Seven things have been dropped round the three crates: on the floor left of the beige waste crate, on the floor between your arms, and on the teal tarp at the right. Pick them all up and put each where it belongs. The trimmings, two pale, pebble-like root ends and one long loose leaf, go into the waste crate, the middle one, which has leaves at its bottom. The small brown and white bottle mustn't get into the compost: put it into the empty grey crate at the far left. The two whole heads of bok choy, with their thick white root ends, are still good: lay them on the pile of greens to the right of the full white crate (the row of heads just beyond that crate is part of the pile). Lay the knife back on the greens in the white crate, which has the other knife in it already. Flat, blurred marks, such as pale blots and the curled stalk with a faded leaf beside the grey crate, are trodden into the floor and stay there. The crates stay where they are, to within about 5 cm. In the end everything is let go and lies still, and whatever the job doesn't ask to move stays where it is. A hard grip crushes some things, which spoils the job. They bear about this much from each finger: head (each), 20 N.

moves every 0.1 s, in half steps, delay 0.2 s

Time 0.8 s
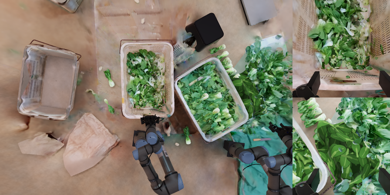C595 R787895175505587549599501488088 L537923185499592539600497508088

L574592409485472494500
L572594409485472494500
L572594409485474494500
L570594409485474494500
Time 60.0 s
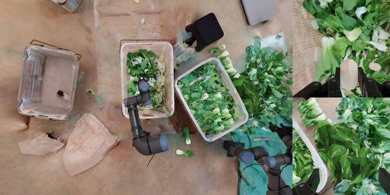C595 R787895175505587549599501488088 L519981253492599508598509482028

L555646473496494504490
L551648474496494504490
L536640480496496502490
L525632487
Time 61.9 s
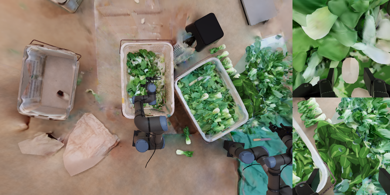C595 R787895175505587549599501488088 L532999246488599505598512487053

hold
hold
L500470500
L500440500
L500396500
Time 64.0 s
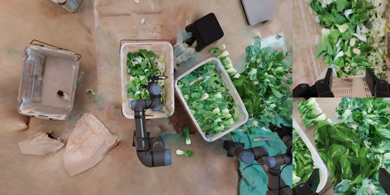C595 R787895175505587549599501488088 L532928247489599505598512488053

L500524500
hold
hold
hold
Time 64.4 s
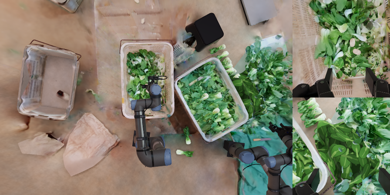C595 R787896175505587549599501488088 L532935246488599505598512488053

R512524484498506500500
R523548469496512500500
R540584447494522503500
R547598438493528505500
R556614427491536507500
R556614427491540509500
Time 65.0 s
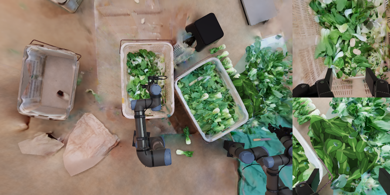C595 R794911166510589544597502474088 L532935246488599505598512488053

R556618425491542511500
R556616425489544511500
R554618425489544513500
R554616425488546516500
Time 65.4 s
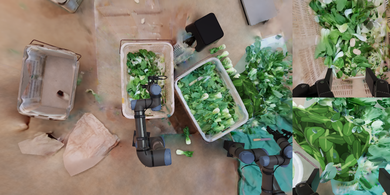C595 R803929154514592536588506452088 L532935246488599505598512488053

R554618425488546516500
R555616423486548516500
R553618423488546516467
R553618423488546516467
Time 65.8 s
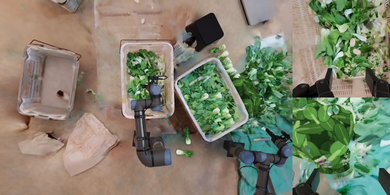C595 R813951140514596525569508428088 L532935246488599505598512487053

R553618423485544514468
R553618423485544514486
R553618423487542514500
R553618423487540512500
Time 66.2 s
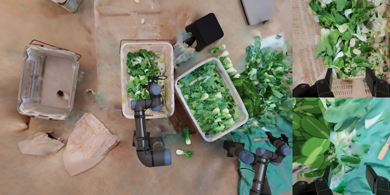C595 R823972126511599513546506411055 L532935246488599505598512487053

R553618423489538511500
R552618424489538509500
R551618422493536511500
R552618424493534509500
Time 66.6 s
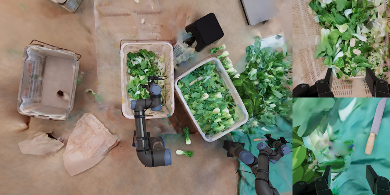C595 R833993112506600504522503402055 L532935246488599505598512487053

R548612428495528509500
R545604436497524508500
R528584461498512504500
R510572485
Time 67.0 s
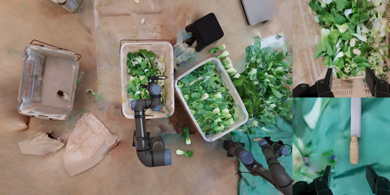C595 R842999099501600500503500400055 L532935246488599505598512487053

R498540500
R498518500
hold
hold
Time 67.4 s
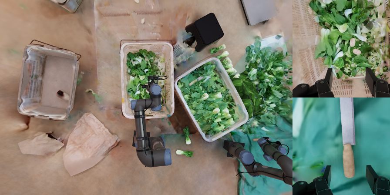C595 R843999097500600500501500400055 L532935246488599505598512487053

R500516498
R500534496500498500500
R499554492500494500500
R499560490500492500500
R497558492
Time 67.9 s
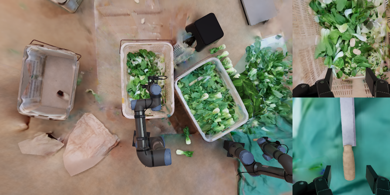C595 R843999097500600500502500400055 L532935246488599505598512487053

R498550496
R500536500
R502528500
R502516500
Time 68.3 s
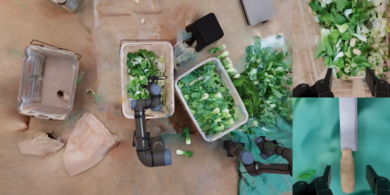C595 R843999096500600500504500400055 L532935246488599505598512487053

R500510500
R500502500500500500460
R500500500500500500460
R500498500500500500460
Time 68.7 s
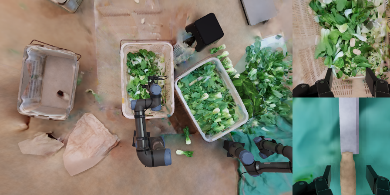C595 R843999096500600500504500400055 L532935246488599505598512487053

R502498502500500500463
R500498500500500500475
R500498500500500500475
R500498500500500500475
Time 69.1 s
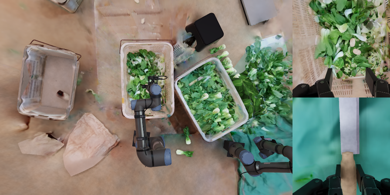C595 R843999096500600500504500400025 L532935246488599505598512487053

hold
hold
hold
hold
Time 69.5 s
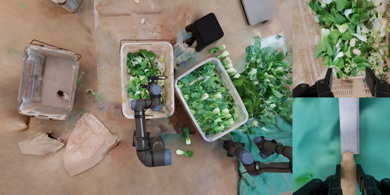C595 R843999096500600500504500400025 L532935246488599505598512487053

R500478502
R498456502
R476424519500498500490
R452412534500496500490
R431396550500494500490
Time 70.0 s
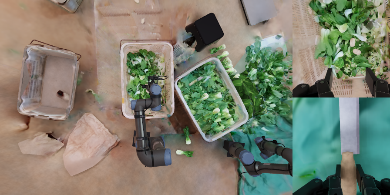C595 R842999097500600500505500400025 L532935246488599505598512487053

R428392553500494500490
R424386557500492502490
R422388555500492502490
R418388556500492502490
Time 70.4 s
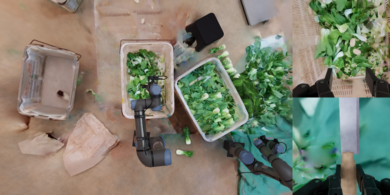C595 R829999106499600499509499400025 L532935246488599505598512487053

R418390556502492500490
R418390558502490500490
R416392558502490502490
R414394558500490502490
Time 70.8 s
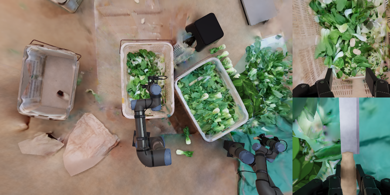C595 R814992116499600500514500401025 L532935246488599505598512487053

R412394559500490502490
R410396557500490500490
R406398557500490502490
R402404556500490502490
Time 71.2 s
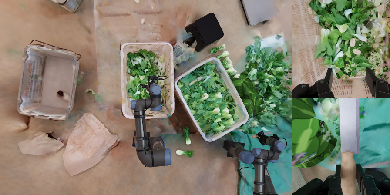C595 R798973127498600500520500402025 L532935246488599505598512487053

R398408554500490502490
R391414553500490500490
R387418553500490500490
R381430554500490500490
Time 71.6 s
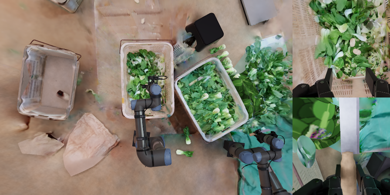C595 R780956137497600500527501404025 L532935246488599505598512487053

R379436552500490500490
R371450551500492500490
R369458550500492500490
R363474550500492498490
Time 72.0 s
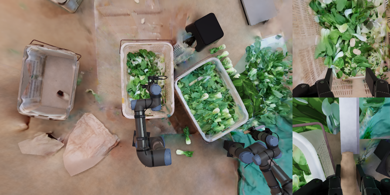C595 R758943147497600500533501405025 L532935246488599505598512487053

R363482550500490498490
R364496556500492498490
R366504560500492500490
R371520567500494498490
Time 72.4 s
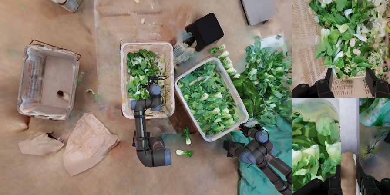C595 R730940157498600500538501408025 L532935246488599505598512487053

R373530569500492498490
R375540569500494498490
R373542567500492498490
R373546565500494498490
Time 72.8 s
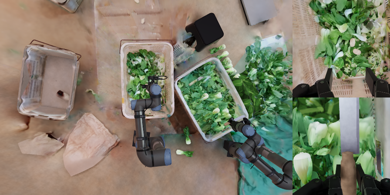C595 R709944168499600500542500409025 L532935246488599505598512487053

R375546565500494498490
R374546563500496500490
R374546561500494500490
R372548561
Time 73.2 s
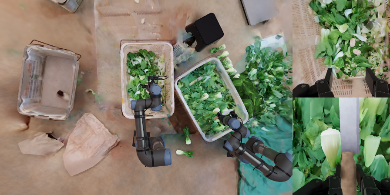C595 R686952180499600499545500411025 L532935246488599505598512487053

R372548559
R391552551
R412556540
R454558521
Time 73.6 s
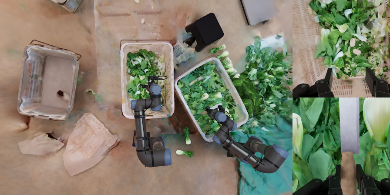C595 R662962192499600500547500412025 L532935246488599505598512487053

R481556508
R500536498
R500518498
hold
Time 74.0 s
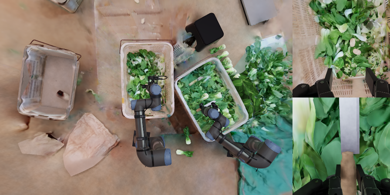C595 R658970194499600500547500412025 L532935246488599505598512487053

hold
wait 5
R500500500500502498523
R500500500500502498523
R500498502500500500523
